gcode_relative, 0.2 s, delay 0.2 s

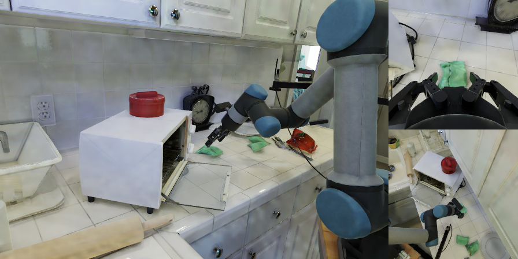R 561 -228 54, 54 -12 -83, -23 -97 -1, 85. Camera 242 752 440, 37 -88 -31, -91 -41 7

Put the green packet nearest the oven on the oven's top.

G91 G1 X0.0 Y0.2 Z-8.2
